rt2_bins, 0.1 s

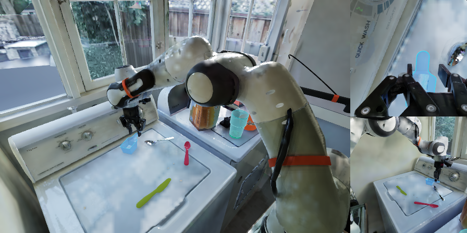R 697 122 68, -6 1 -100, -85 -53 4, 49. Camera 1 393 652, 66 -50 -56, -61 -80 0

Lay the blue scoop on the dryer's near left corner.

0 128 128 126 128 128 128 149
